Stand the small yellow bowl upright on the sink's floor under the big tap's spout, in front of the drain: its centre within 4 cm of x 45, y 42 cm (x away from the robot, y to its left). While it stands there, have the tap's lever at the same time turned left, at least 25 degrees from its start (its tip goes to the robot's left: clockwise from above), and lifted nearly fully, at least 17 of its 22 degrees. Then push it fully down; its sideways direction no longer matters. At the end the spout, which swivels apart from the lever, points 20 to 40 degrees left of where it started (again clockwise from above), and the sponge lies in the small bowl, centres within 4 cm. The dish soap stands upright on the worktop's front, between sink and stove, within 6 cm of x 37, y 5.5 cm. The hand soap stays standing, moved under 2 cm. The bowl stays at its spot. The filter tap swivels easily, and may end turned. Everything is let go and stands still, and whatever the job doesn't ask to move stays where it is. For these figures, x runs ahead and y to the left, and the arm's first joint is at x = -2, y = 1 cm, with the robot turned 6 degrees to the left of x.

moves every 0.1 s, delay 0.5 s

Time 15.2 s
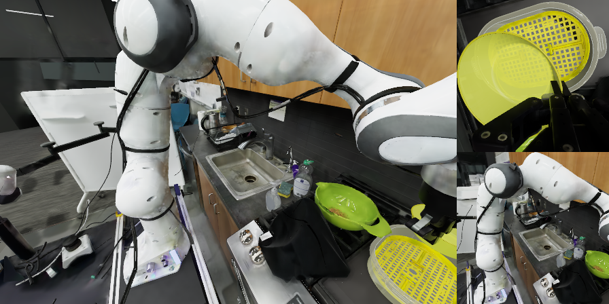C529 R603586300531595507408532479004e477490338

hold
R489495509
R477491517
R466486524500499500497
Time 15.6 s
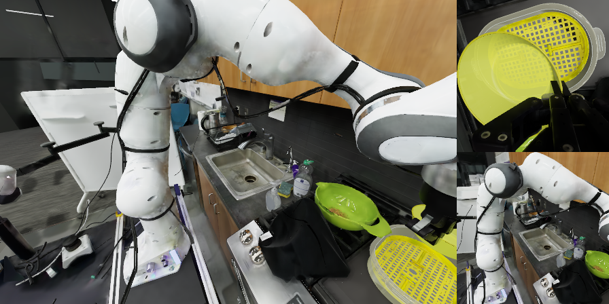C529 R603586300531595506407532479004e476490338

R468486521
R465484522
R463484522500499499497
R460484524
R468486521
R467486524500498498497
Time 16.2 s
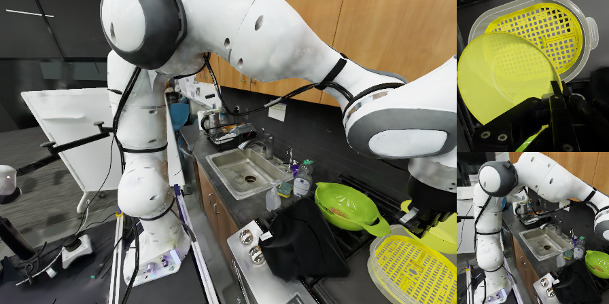C529 R598584304529595507407530479004e471488337

R467487526500497498497
R464487530500497498497
R470488525
R470489526500497498497
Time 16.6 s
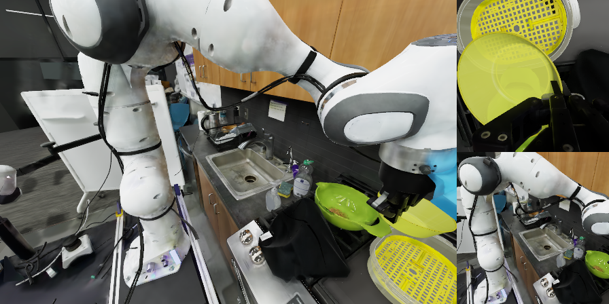C529 R588580310528596507407528478004e459484334

R469490527500496498497
R466490530499496499497
R471492524499497499497
R471492525499496499497
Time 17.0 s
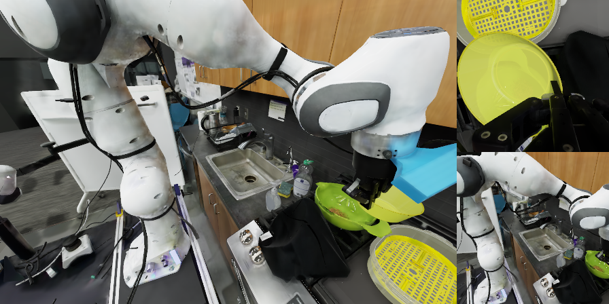C529 R579577318527596508407528475004e447483330

R471494526499495499497
R469495530499494499497
R475495524499495499497
R475496525499495499497
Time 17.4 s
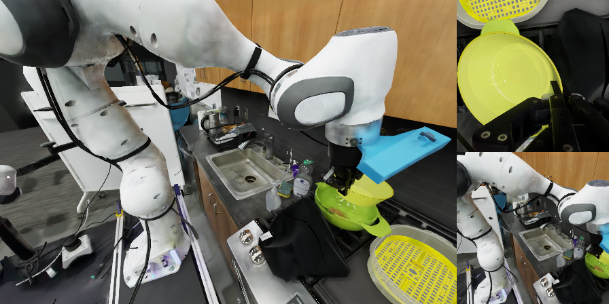C529 R571575328528596510409529472004e437483327

R475496528499494498497
R474497532499493498497
R478497527499494499497
R478497529499494498497
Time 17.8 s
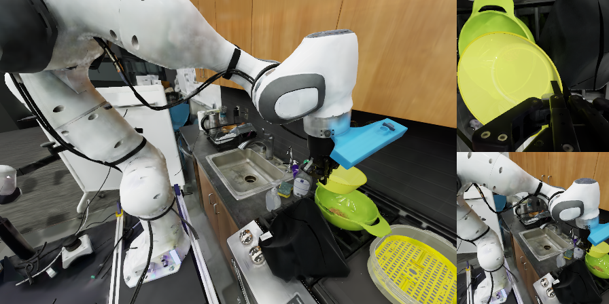C529 R563575338527596512411530466004e429483325

R478498531499493498497
R476499535499492498497e483507489
R481498529500494499497e486506489
R481499530500494499497
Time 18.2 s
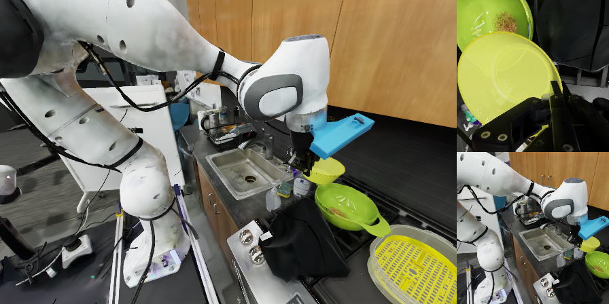C529 R556575347527595514413530460004e423485323

R481499531500494498497
R479501535499493498497
R483500529499494498497
R484501531500494498497
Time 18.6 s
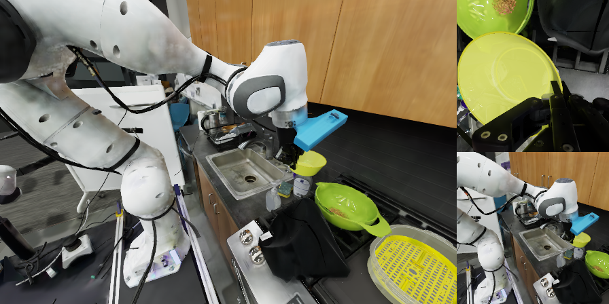C529 R549575358526595516417530453004e419486321

R485503534501494498497
R484504539501493498497
R488503534501495498497
R489505536502495498497
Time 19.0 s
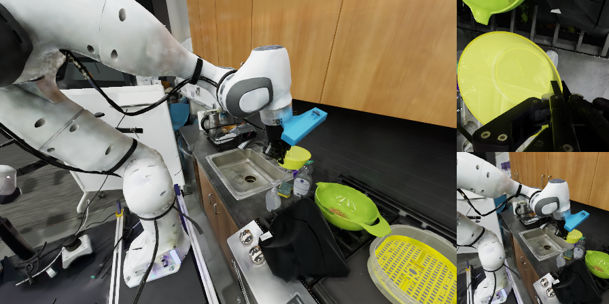C529 R543576368525595518421530447004e417488319

R489506538503495498497
R488509543503494498497
R492507536503496498497
R493510538502496498497
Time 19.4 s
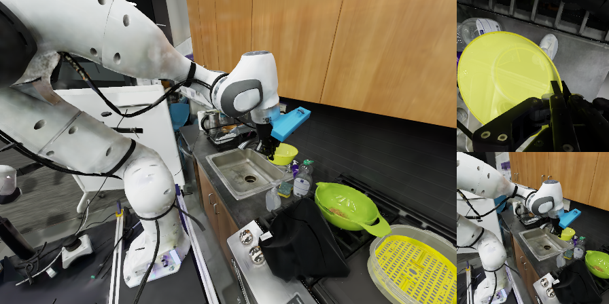C529 R537578378523596518426529440004e416488317

R494513540502495499497
R493515545502494499497
R496513538502496500497
R496515539502496500497
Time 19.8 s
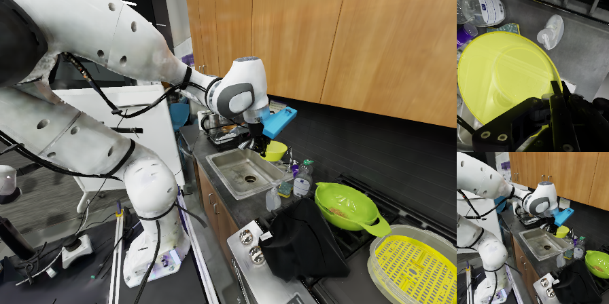C529 R531581388523595520430530435004e417488317

R497517541502495500497
R496518546502494500497
R498516539501496500497
R499516541501496500497
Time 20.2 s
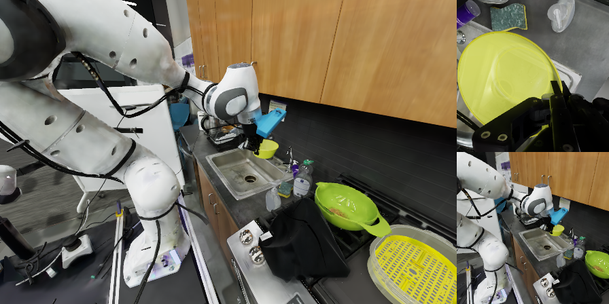C529 R527584399522595522435531430004e421487318

R500516543501496500497
R499517549502495500497
R501514543502496500497
R501518543501496500497
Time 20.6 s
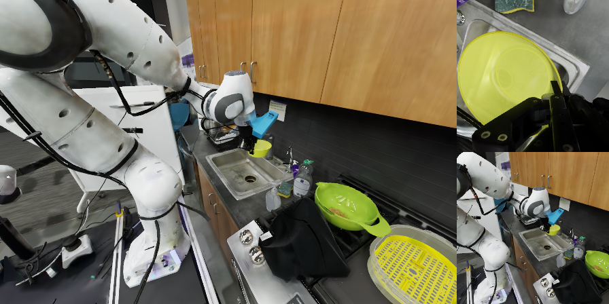C529 R523589409520595524440531426004e426485322

R501521544501495500497
R500524548502495500497
R501521542502496500497
R502525540501496500497
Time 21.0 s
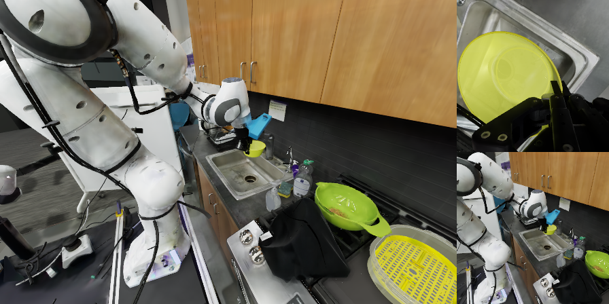C529 R519594419519595525445531423004e432483327

R503529540501495500497
R502533542501495500497
R504529536501495500497
R505534534501495500497
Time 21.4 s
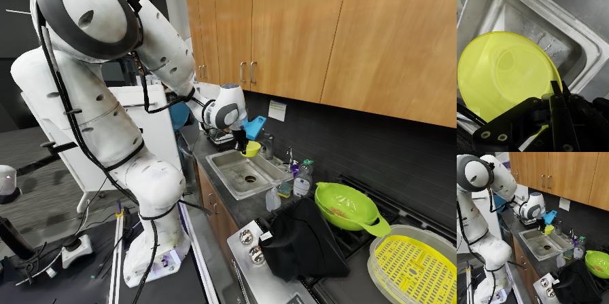C529 R516600428518595526449532420004e438482335

R506537532501495500497
R506542533501495500497
R507537529501496499497
R507540527501496499497
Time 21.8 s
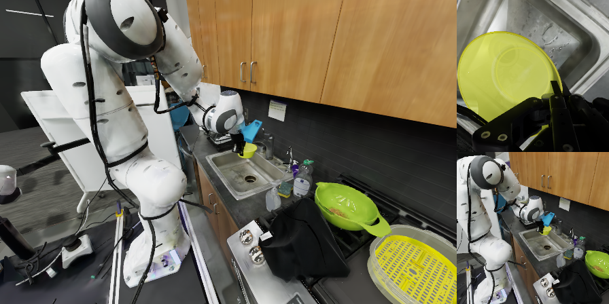C529 R514607437516595527452531418004e444482344

R508543525501496499497
R508548524502496499497
R509541521502497500497
R509544520501497500497
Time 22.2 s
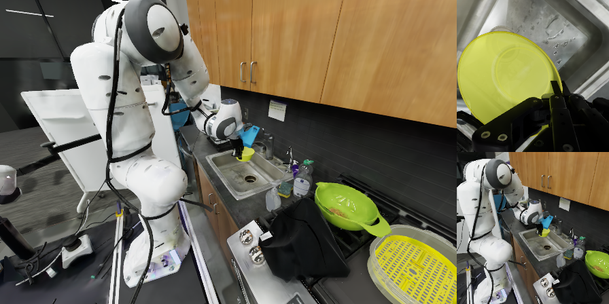C529 R512617443515595527456531416004e451484354

R510545520
R510549522501497499497
R509542519
R508545521
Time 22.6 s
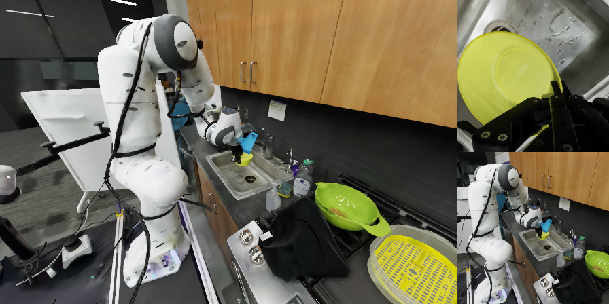C529 R511628448514595528458531415004e456488365

R507546522
R505550524
R505543521502499500497
R504545522
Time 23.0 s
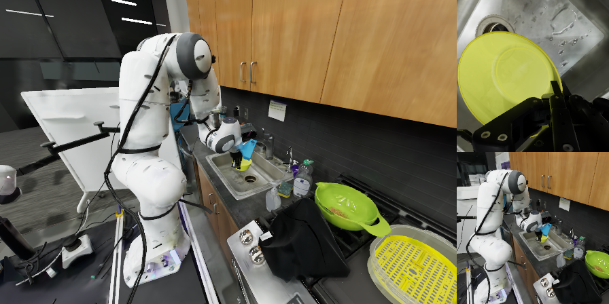C529 R511639451513595528460531413004e463494374

R503546523
R502549525
R502542522
R501542522
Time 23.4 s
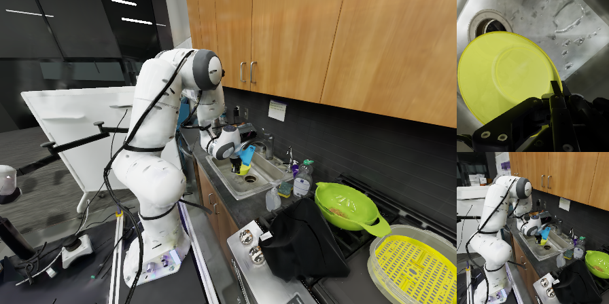C529 R510651455513595528461531413004e469501382

R502540520
R502537518
R503534516
R504530514
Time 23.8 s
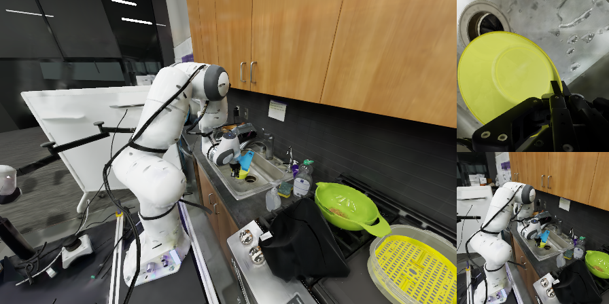C529 R509662460512595528462531413004e474510390

R505526510
R506523507
R507521505
R507519504
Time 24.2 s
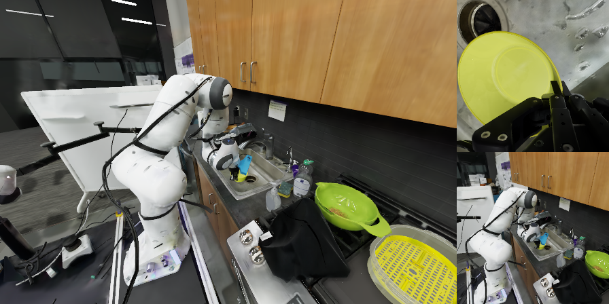C529 R507671464511595528463531413004e476518396

R506519504
R506519504
R505516503
R505514503
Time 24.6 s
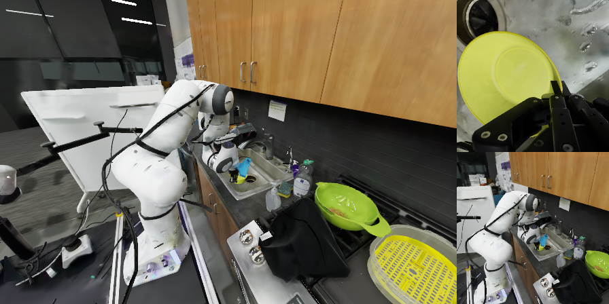C529 R506676466511595529463531413004e477523399

R505511503
R505509504
R505508504
R505508503
